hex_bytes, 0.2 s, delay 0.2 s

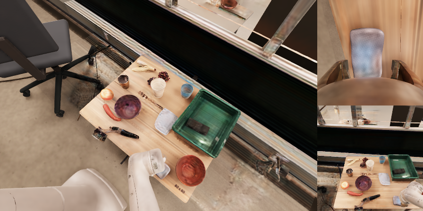R -6 817 89, 13 98 13, 70 -18 70, 104. Camera 876, 0 89 45, 100 0 0

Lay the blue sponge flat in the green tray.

7FB7E687F80080080060E
